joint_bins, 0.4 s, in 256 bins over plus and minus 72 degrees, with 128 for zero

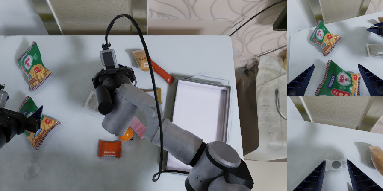R joints -64 -9 50 -65 -11 58 -37, 576 71 37, 74 21 -64, 27 -96 -1, 51. L joints -2 29 22 -127 48 74 102, 431 309 120, 76 -24 -60, -30 -96 0, 103. Camera 133 -31 1027, 33 0 -94, 0 -100 0

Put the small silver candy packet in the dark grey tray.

144 96 127 76 123 147 132 107 128 128 128 128 128 128 128 255
